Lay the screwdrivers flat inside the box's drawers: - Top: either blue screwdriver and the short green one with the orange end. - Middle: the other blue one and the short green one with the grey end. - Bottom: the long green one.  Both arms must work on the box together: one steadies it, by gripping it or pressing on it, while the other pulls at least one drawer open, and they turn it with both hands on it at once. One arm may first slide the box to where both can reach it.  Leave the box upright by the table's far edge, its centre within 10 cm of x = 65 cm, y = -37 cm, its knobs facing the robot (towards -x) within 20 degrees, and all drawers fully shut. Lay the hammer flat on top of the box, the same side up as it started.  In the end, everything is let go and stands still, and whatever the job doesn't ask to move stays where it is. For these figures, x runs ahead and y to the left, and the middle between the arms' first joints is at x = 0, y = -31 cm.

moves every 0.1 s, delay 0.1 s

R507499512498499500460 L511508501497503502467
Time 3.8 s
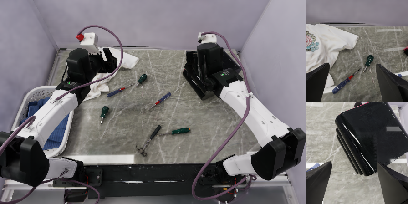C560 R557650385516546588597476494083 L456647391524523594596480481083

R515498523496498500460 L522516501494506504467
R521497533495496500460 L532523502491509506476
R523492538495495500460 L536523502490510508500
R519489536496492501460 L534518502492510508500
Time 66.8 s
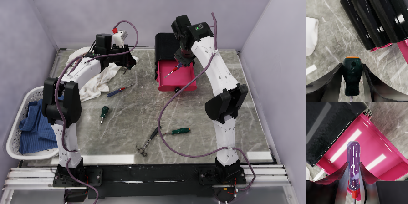C560 R539662397524586544569516430019 L481676414565549558576459450035

R501498505
R502499503
R502500502
R502500501
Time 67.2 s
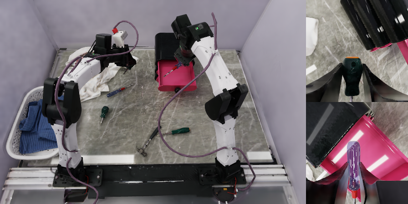C560 R539661398524585546568519429019 L481676414565549558576459450035

hold
hold
hold
hold
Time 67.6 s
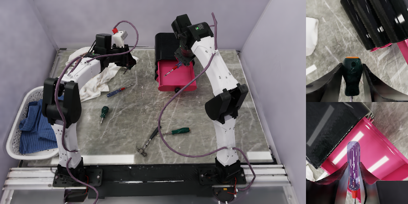C560 R539661399525585546568519429019 L481676414565549558576459450035

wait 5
R502515500
R504528502
R504538502
R500527507505500503490
R496506510510499505490
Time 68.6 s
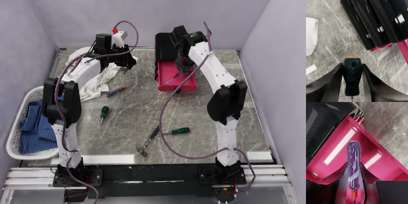C560 R542679396530588537568508427019 L481676414565549558576459450035

R494492511511498505490
R494493507508498504490 L509491493501502500490
R495496505505498503490 L517483487501504500490
R496496502504498503490 L523476481501506500490
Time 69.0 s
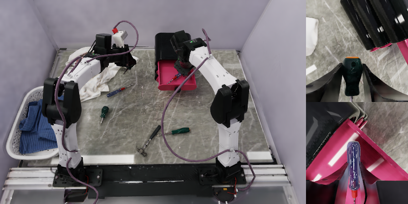C560 R542680399528586543567515427019 L481676413565549558576459450035

R496497500502498502490 L527472476501507500490
R497497498501498502514 L529472475500507500490
R497497497500498501512 L527473476500507500490
R497497497500498501512 L527474478499507500490
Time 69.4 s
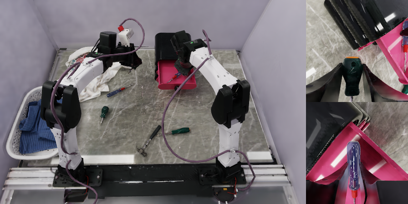C560 R541679400527585546567518428024 L490668407569547555572460443035

R498498494 L528473479499508500490
R500484493 L530473480500508500490
R502470492 L532474480500508500490
R503457492 L534476480500509500490
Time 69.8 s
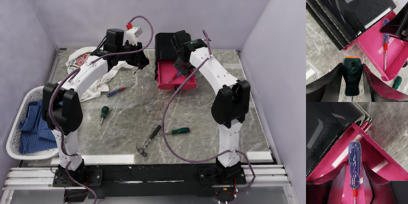C560 R542678400527585545567517427030 L501661400574546549567460437035

R501446496 L535478482500509500490
R511456493500496500525 L536482485500508500490
R521474488497494497525 L537490487499508500490
R533493481495492494518 L539500490497508501490
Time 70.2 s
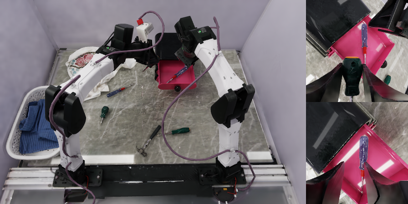C560 R542662400525583551567523430046 L510651395579542545560462430035

R539491480498491494500 L541510493496508502490
R539484478503490495500 L542519496494507503490
R534478482508489497500 L542523496494507504490
R529483483510488496500 L542524496495507503490
